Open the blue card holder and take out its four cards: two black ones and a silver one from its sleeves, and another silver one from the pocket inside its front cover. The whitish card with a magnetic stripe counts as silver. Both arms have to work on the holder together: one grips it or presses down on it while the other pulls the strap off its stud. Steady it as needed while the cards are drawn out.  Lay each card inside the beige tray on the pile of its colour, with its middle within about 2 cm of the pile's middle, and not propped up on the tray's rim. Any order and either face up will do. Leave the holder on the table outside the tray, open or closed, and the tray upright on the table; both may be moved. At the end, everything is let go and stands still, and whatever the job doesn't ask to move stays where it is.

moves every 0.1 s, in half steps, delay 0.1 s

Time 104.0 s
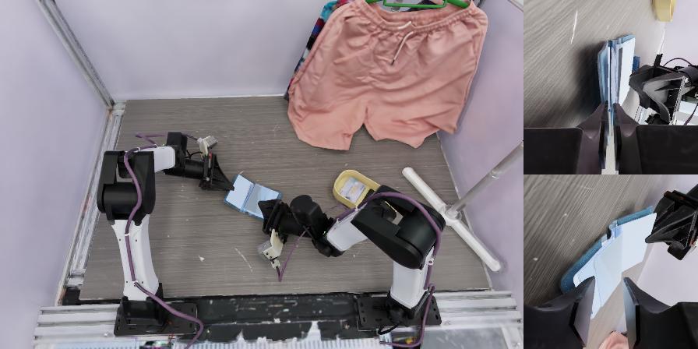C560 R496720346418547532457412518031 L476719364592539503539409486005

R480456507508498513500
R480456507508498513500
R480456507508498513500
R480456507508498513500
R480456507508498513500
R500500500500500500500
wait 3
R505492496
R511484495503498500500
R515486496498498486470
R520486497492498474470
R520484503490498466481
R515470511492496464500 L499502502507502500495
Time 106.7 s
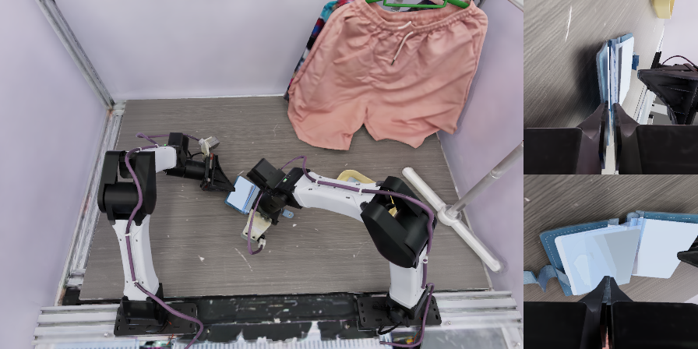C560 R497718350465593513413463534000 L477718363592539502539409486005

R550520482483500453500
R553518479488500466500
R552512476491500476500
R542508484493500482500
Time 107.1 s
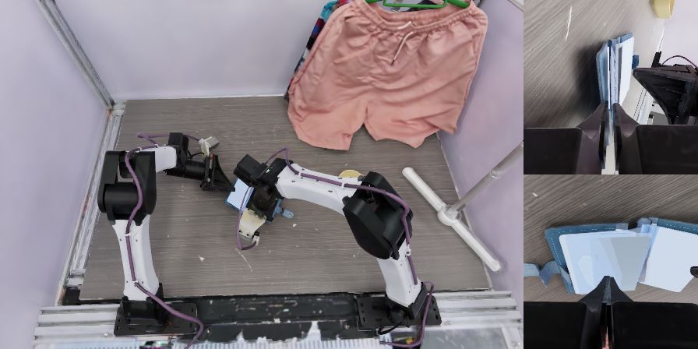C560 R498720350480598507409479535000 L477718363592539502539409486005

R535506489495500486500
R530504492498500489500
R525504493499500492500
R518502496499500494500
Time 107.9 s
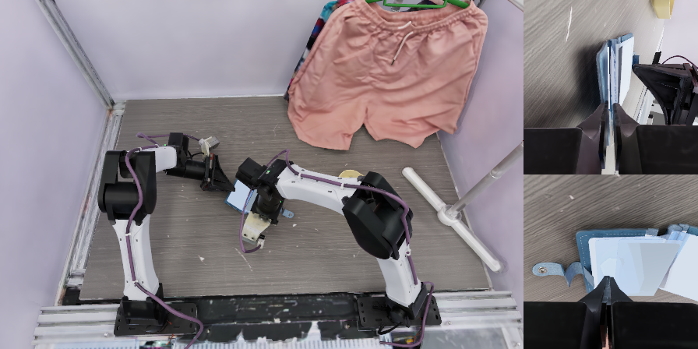C560 R503721348488599504408487536000 L477719363592538502538409486005

R498492503
R496492502
R496492502
R496492502
R496492502
R496494502
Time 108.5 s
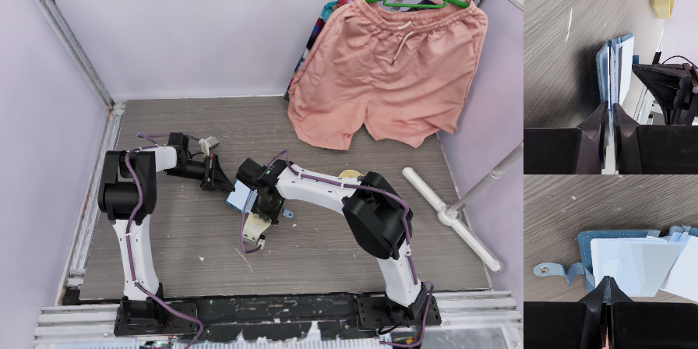C560 R503721348488599504407487535000 L477719363592538502538409486005

R499496502
hold
hold
hold
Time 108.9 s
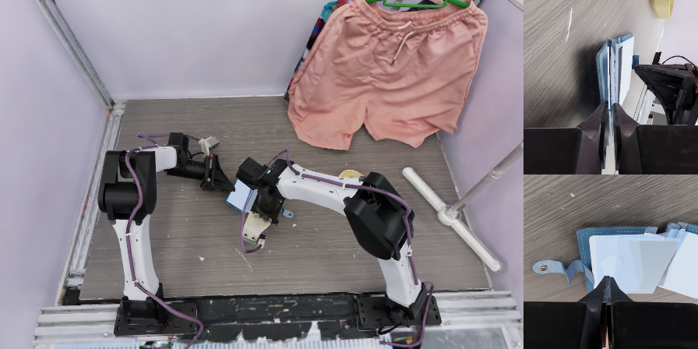C560 R503721348487599505407486535000 L477719363592538502538409486005

hold
R500506500498500499500
R501510498498500496500
R503514500
R504518498498500493500
R506520499498500493500
R504524498498500493500
R506528499498500493500
R506530499498500493500
R506530499498500493500
R506530499498500493500
R506530499498500493500
R507530498496500492500
R507528498495500494500
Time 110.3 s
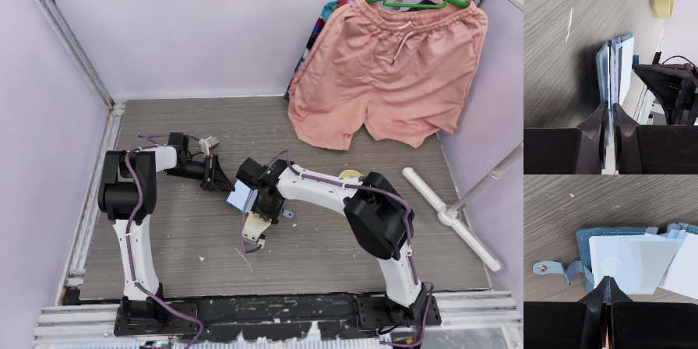C560 R503721348487599505407487535000 L477718363592539502538409486005

R505522496496500495500
R501508498
R500504500
R500504500
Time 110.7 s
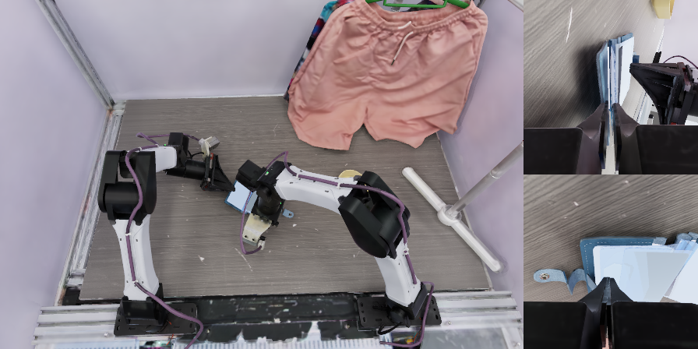C560 R503724348490599504407489535000 L477719363592539502538409486005

R500504500
R500504500
R500504500
R500504500
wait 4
R496504502
R492502504
R489502505
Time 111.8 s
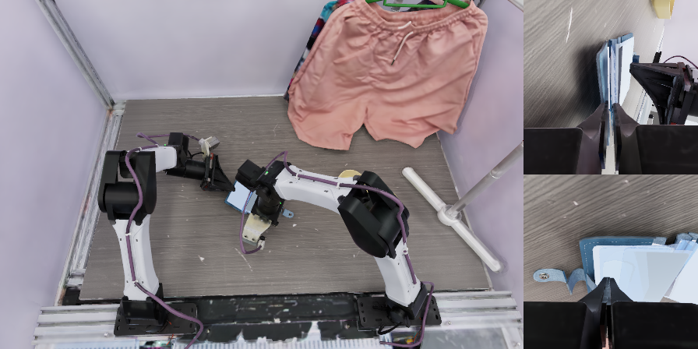C560 R503724348490599504407490535000 L477719363592539502538409486005

R486502505
R485502504
R482502504
R484496501
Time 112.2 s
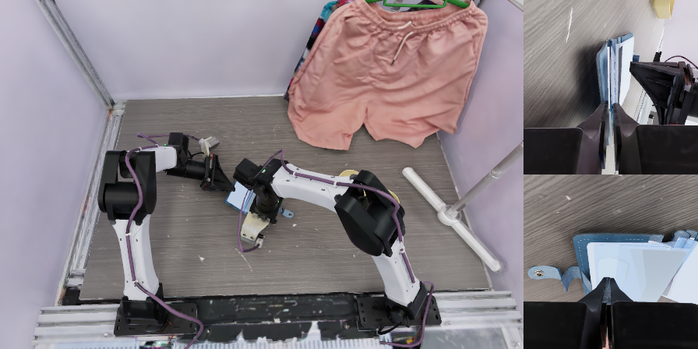C560 R503724349492600504407491536000 L477719363592539502538409486005

R486490499
R486486499
R486480499
R484472501502500507500
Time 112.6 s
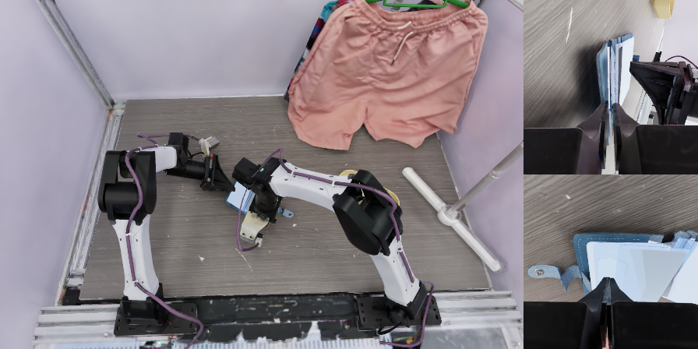C560 R503724349493600503407493536000 L477719363592539502538409486005

R484462501502500507500
R483456503502500507500
R480448503502500507500
R478444503504500508500
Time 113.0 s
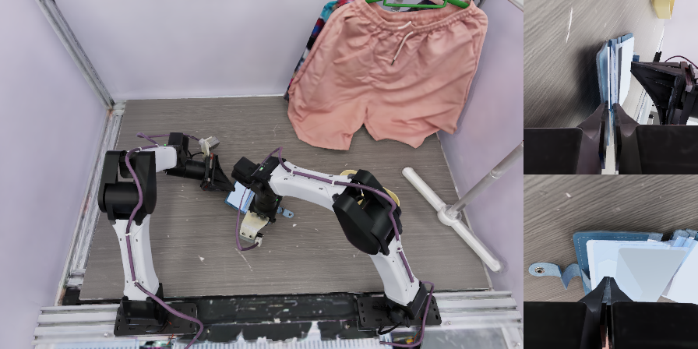C560 R503723349494600502407494536000 L477719363592539502538409486005

R475444504503500510500
R478452503503500510500
R480460500504500508500
R484468498502500507500
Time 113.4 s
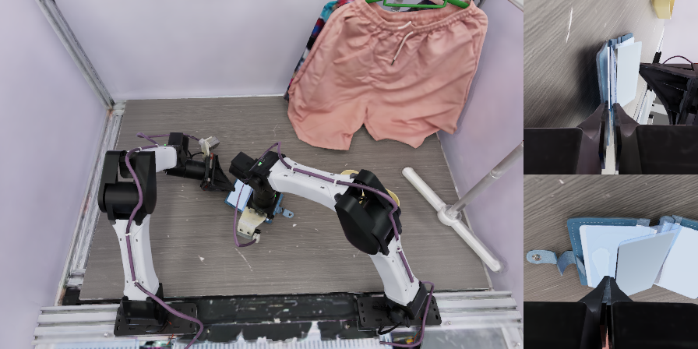C560 R501719350493600503407493536000 L477719363592539502538409486005

R485472497502500507500
R485472497502500507500
R485470497502500507500
R485472497502500507500
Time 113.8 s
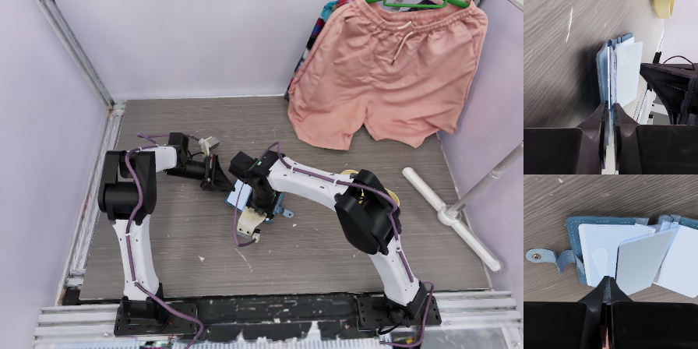C560 R501719350494600502407493536000 L477719363592539502538409486005

R488474496502500507500
R492480497502500507500
R496482499501502506500
R497482500501502506500
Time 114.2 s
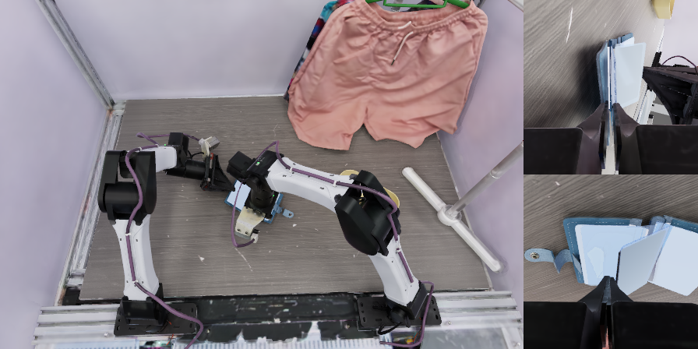C560 R500718350493600503407492535000 L477719363592539502538409486005

R497484500
R499488502
R499496502
hold
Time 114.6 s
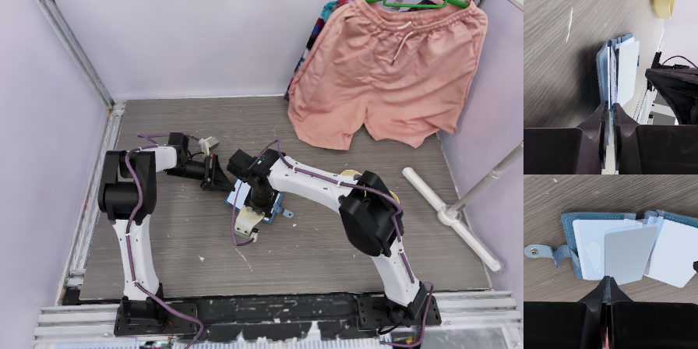C560 R499715350491600504407490536000 L477719363592539502538409486005

R502506501
R502504501
R502504501
R502504501
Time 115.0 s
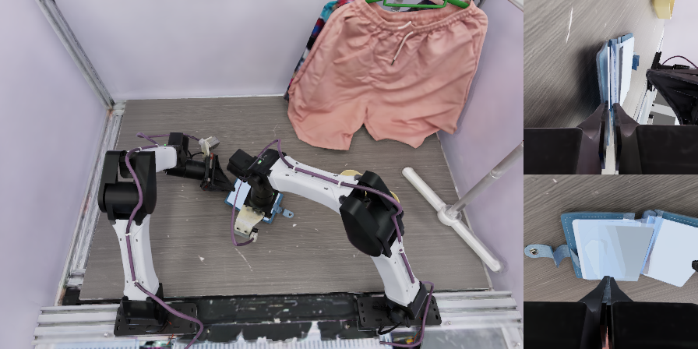C560 R499715350490599504407490536000 L477719363592539502538409486005

R502504501
R502504501
R502504501
R502504501
R511516498
R519528494498500496500
R528542488498500493500
R532542486498498493500
R523530492
R514518498
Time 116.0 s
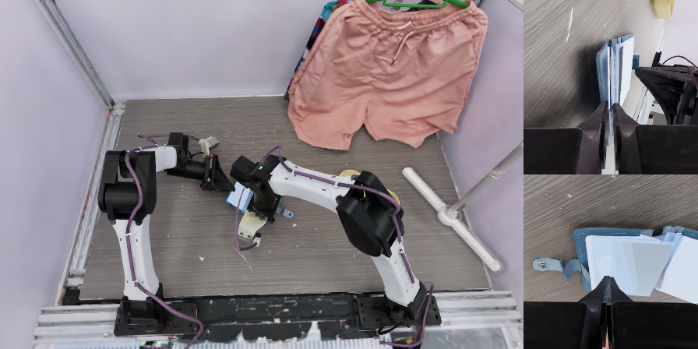C560 R502721347493600501407493536000 L477719363592539502538409486005

R506508505
R505510504
R508514503
R502512504
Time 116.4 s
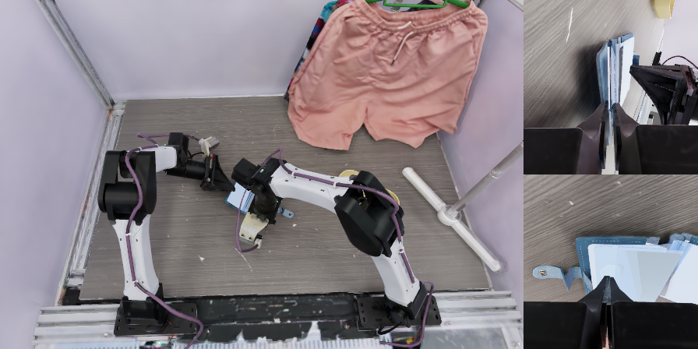C560 R502723348492600502407492536000 L477719363592539502538409486005

R498508506
R499508504
R494508505
R490510507
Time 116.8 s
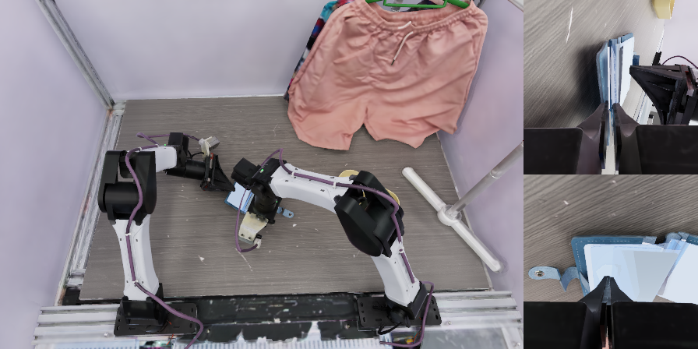C560 R501723348491600503407491536000 L477719363592539502539409486005

R492512507499498494500
R500518503496498492500
R511524495495500489500
R515524493495500489500
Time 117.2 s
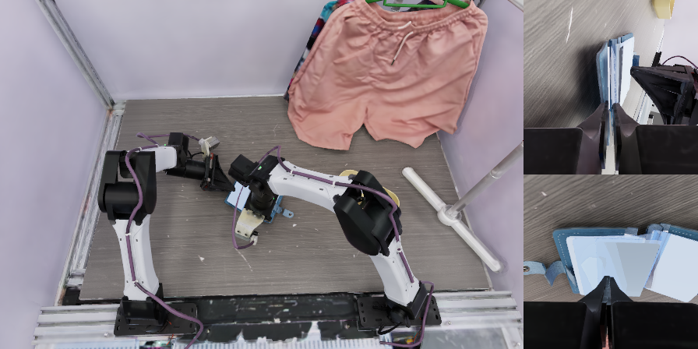C560 R499721350489599504407488536000 L477719363592539502539409486005

R515522493497500490500
R514522495497498490500
R512520494497500490500
R511514495498500493500
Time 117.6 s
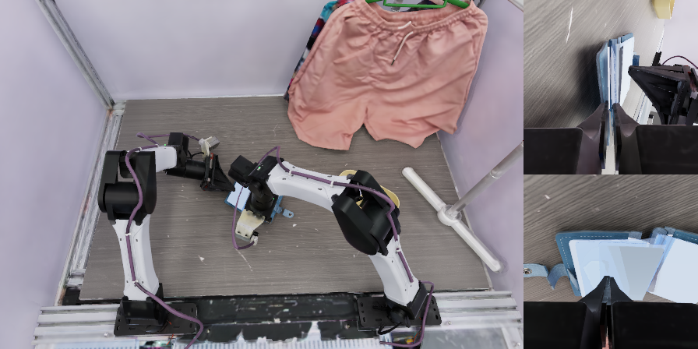C560 R499723350491600503407490536000 L477719363592539502539409486005

R508510499
R507510498
R507508498
R507508498
R507508498
R505508496
R505508496
R505508496
R505508496
R505508496
R505508496
R505508496
R505508496
R505492496503500510500
R505476496507500520500
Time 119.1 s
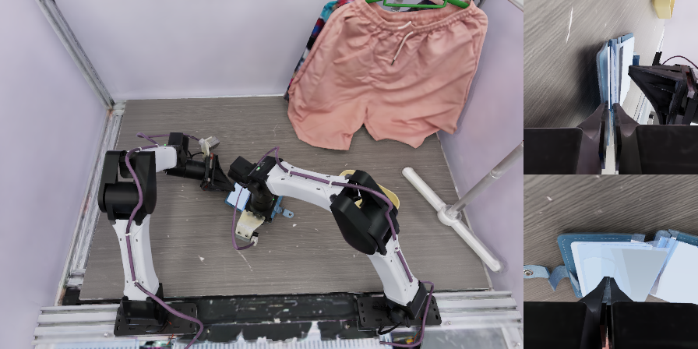C560 R499723350492600503407491536000 L477719363592539502539409486005

R502474494512500531530
R497470490515498541530
R484464495518498550526
R460458503521496563500
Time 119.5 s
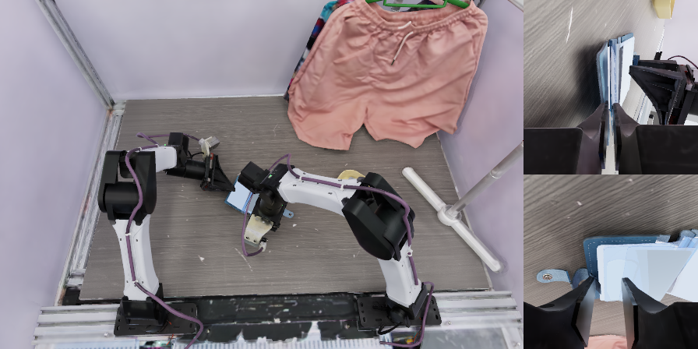C560 R504724347486599508408484536030 L477719363592539502539409486005

R453452503522496565500
R448446504522494568500
R446444503522494568500
R446442500521492570500
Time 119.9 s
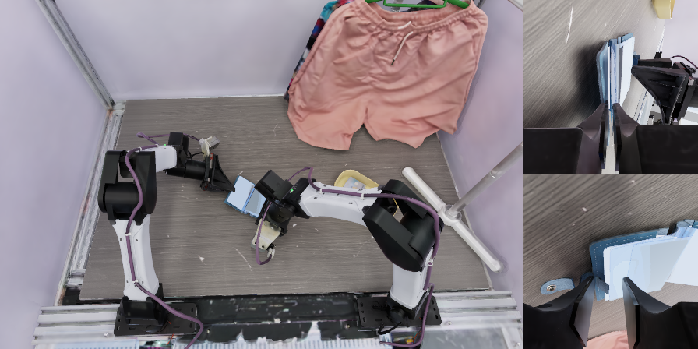C560 R505724347467593517414463534031 L477719363592539502539409486005

R444440499521492570500
R445438497521492570500
R450440498521492570500
R452444497520492571500
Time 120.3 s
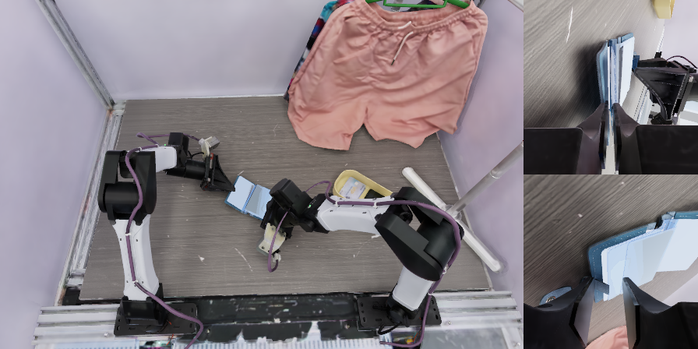C560 R504723346449582525423443530031 L477719363592539502539409486005

R454448496520490574500
R455450494520490574500
R455454494521488573500
R455458494521486570500
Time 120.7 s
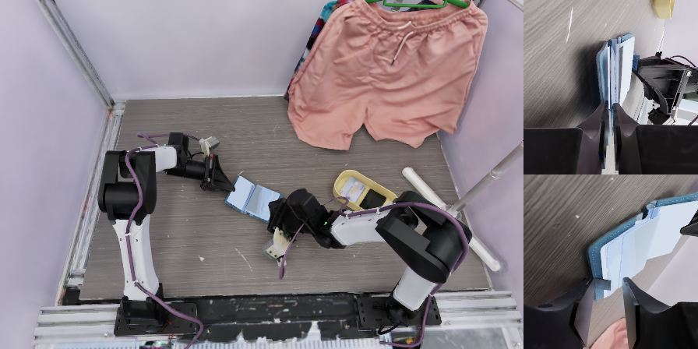C560 R505722346432565534440424524031 L477719363592539502539409486005

R453462493514486555500
R500500500500500500500
R500500500
R501496498493498490500
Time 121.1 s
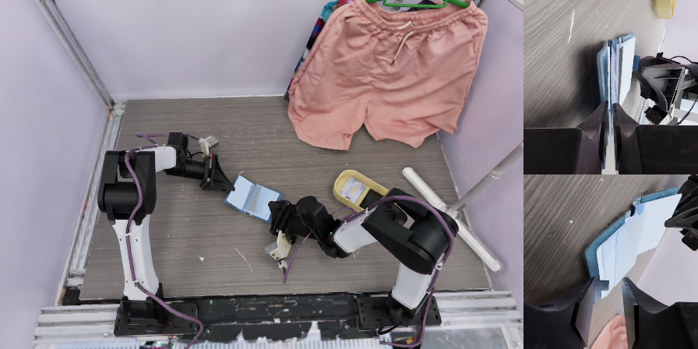C560 R504722347425554538449416518029 L477719363592539502539409485005

R504488495493498490500
R504488495495498494500
R504488495
R504488495
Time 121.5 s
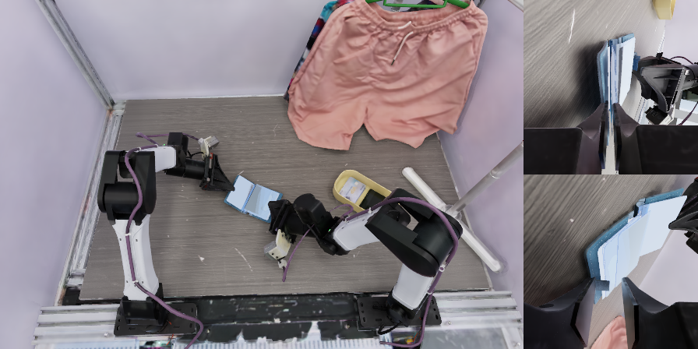C560 R504722347427558536446419520029 L477719363592539502539409485005

R504486495
R504486495
R503478492496496502500
R502468491494494505500
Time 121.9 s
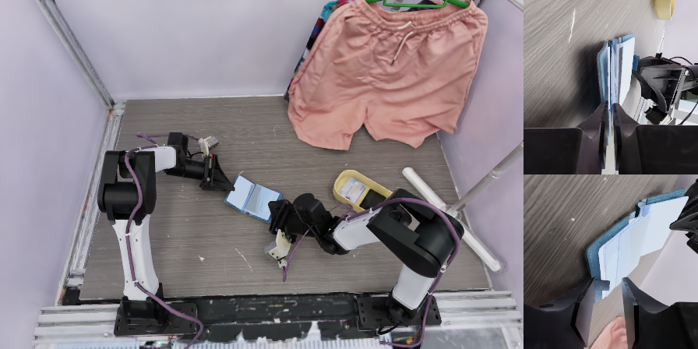C560 R504722346427559536444419520029 L477719363592539502539409487005

R497460490491490508500
R491452488492488511500
R483456493497488518500
R474458495502492524500
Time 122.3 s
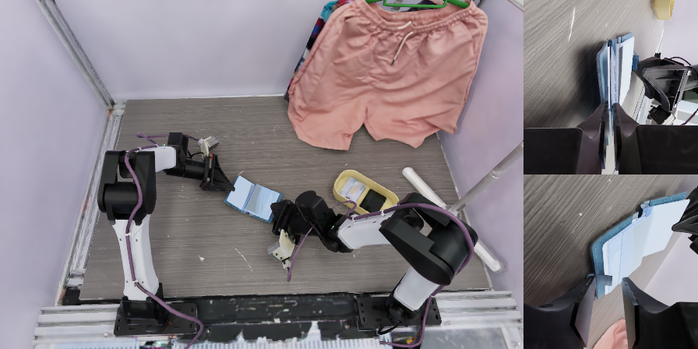C560 R506721344428562530442422523030 L477718363592539502539409487005

R464458501508494530500
R460456500511494535500
R456456505514494538500
R455452504516494539500
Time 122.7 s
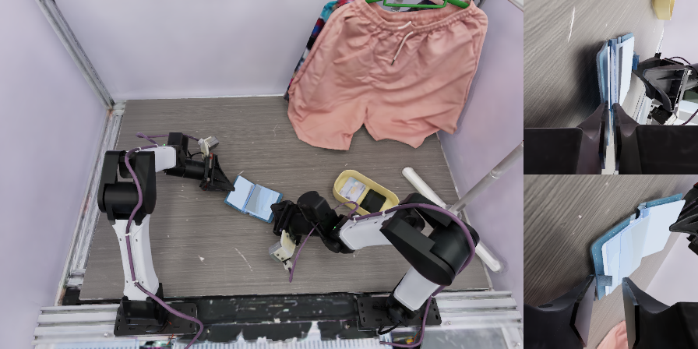C560 R506720344425559530445420524030 L477719363592539502539409487005

R455454504514494535500
R458456504513494529500
R459458505511494525500
R462460504512494524500
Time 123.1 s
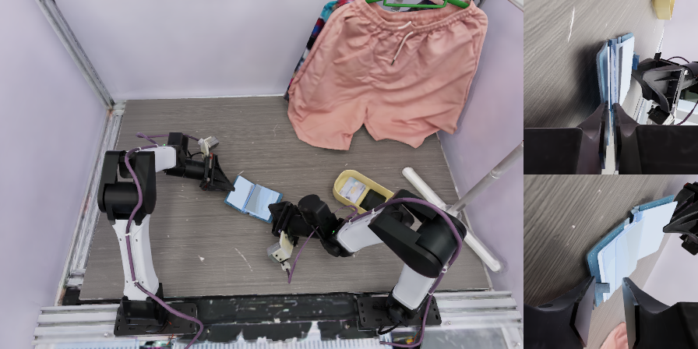C560 R504721344422554531451416522030 L477719363592539502539409487005

R466458505511494523500
R468458504510494520500
R470458503510494520500
R470458503510494520500
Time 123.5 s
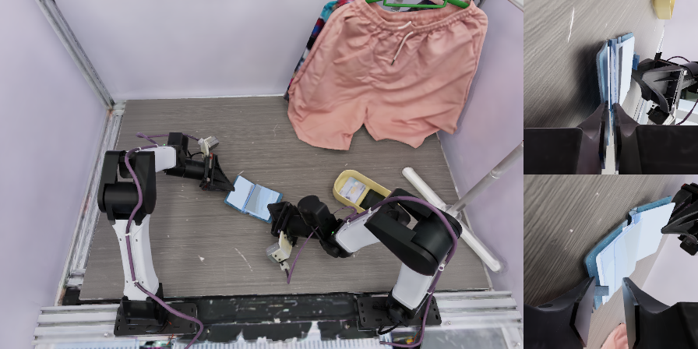C560 R503721344421553532452415522030 L477719363592539502539409486005

R470458503510494520500
R470458503510494520500
R470458503510494520500
R470458503510494517500
R470458503510492517500
